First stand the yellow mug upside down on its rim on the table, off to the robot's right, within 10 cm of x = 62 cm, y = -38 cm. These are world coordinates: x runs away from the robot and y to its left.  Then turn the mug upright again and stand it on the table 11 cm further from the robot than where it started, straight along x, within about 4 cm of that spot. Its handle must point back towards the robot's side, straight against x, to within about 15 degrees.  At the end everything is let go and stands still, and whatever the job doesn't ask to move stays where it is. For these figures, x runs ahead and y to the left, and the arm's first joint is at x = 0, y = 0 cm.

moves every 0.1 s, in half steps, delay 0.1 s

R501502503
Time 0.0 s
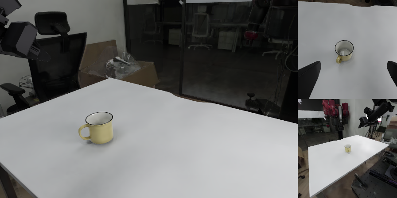C526 R440532365540564566585500448087

R506510513
R513524525500504500500
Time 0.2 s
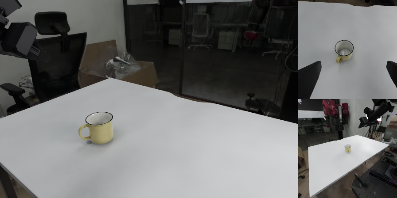C526 R440533365540564566585500448086

R518536540503506499500
R522546549503506499500
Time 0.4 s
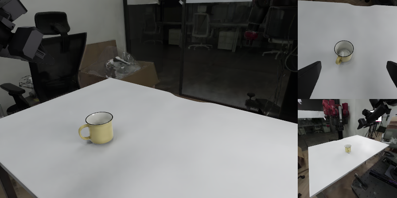C526 R441536368541564565585500447086

R522558556503506499500
R520568559503506499500
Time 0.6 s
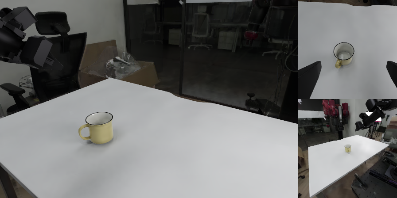C526 R443541373543563565584499446086

R516576560503508497500
R512584559505510497500
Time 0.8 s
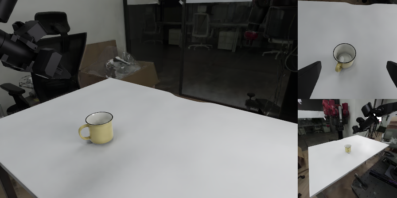C526 R445549379544562564583499444086

R505588554505510497500
R501592549505508497500
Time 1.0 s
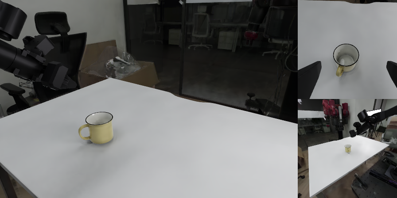C526 R446558385547561564581499441086

R495592540505508497500
R489592532507508498500
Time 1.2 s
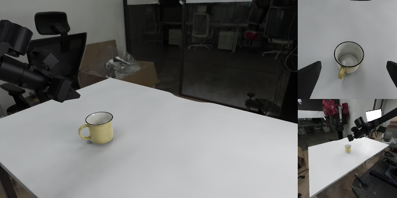C526 R445567389550560563579499439086

R486586523507510498500
R485580514507508498500
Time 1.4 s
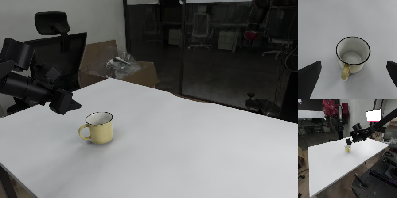C526 R444577392552558563578499437086

R485574508505508497500
R482564503505506497500
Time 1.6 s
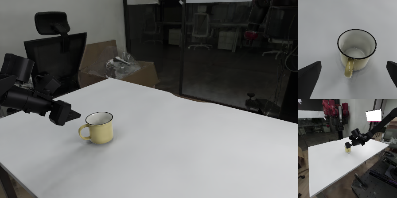C526 R442585393554556563576500435086

R484552499507506498500
R487542496504504499500
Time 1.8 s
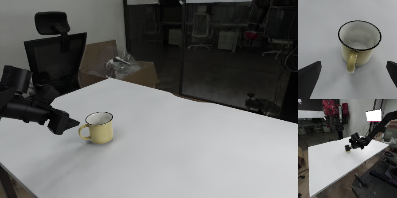C526 R440591392556555562574500433086

R491528497504504499500
R494516498
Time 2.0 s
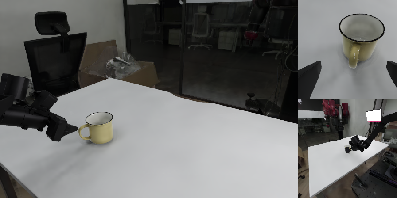C526 R439595392557553562574500432086

R498506499
hold
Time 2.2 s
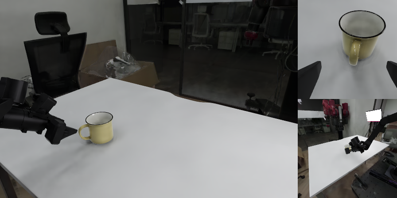C526 R438596392558553562573501432086

hold
hold
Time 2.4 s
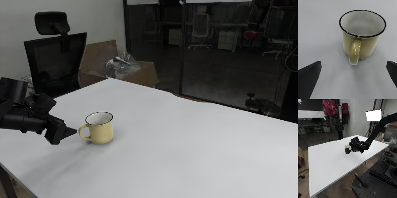C526 R438596392558553562573501432086

hold
R508506507499502502484
R515514513497504501484
R511512510497502501494
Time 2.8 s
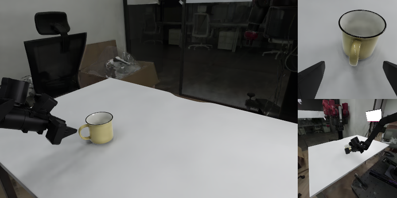C526 R439597393558553562572501431070

R509514509499502502492
R513516513499502502484
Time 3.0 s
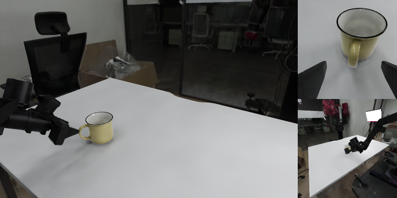C526 R440598393558554561572501430065

R509512509
R511510510500502500491
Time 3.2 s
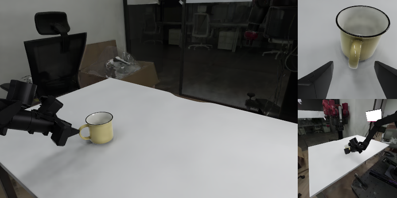C526 R441600394559555560571501430055

R513512513500502500487
R511510512
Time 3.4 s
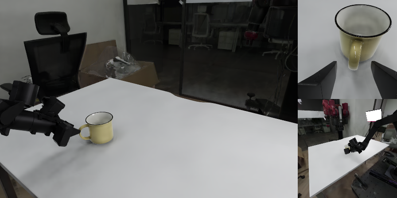C526 R442601395559555560571501429044

R509510509500502500492
R509512509500502500490
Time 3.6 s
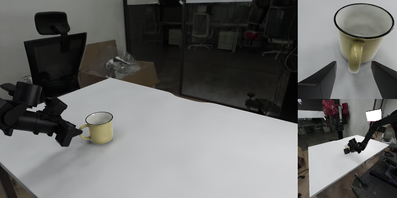C526 R443602396559555559570501429040

R511510510
R508508507
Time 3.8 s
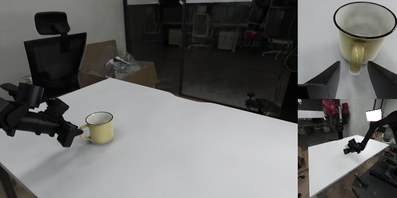C526 R444604397559555559570501429036

R506506508500502500493
R508506509500502500494
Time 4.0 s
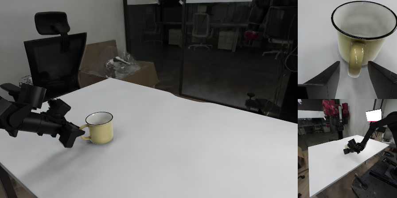C526 R445604398560555558570501428033

R508508507
R506506506
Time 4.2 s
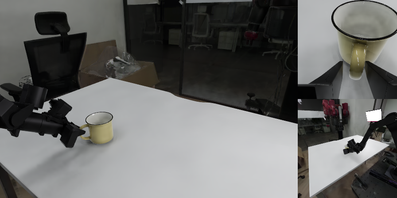C526 R446605399560555558569501428029

R506504506
R506502502
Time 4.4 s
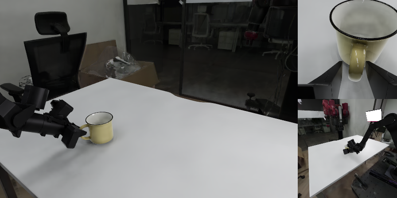C526 R446606399560555558569501427030

R505502497
R506500494501500498500
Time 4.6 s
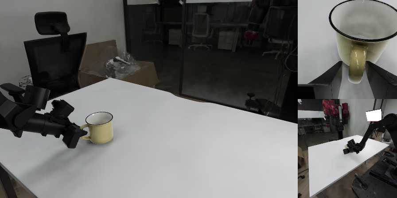C526 R447606399560555558569501427030

R506500494503500497500
R504500493
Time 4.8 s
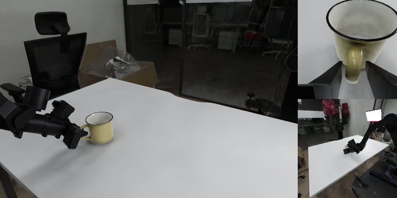C526 R448606399561554558569501427030

R504502493501498496500
R506502494502498494500
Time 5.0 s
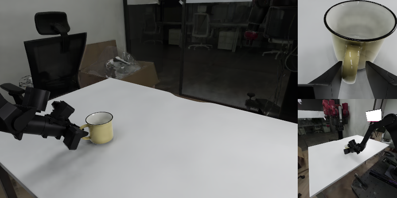C526 R448606398561553559569501427030

R506500494504498493500
R506500494504498493500
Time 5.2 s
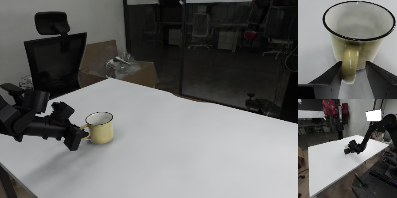C526 R449606398562551560570500428030

R506500494504498493500
R504500495
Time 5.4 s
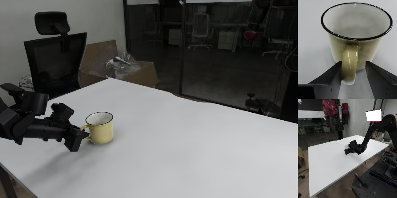C526 R449606397563548561570500428030

hold
hold
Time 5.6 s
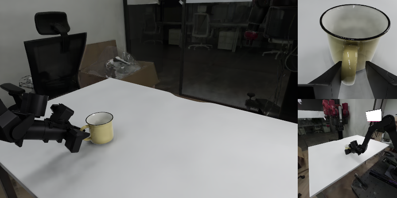C526 R450606397563547562570499429030

hold
R502502507500500500494
R506506515500500500494
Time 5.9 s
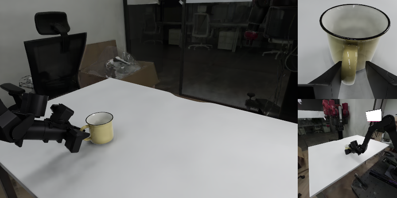C526 R450606397563547562570499429028

R506506519
R506504519
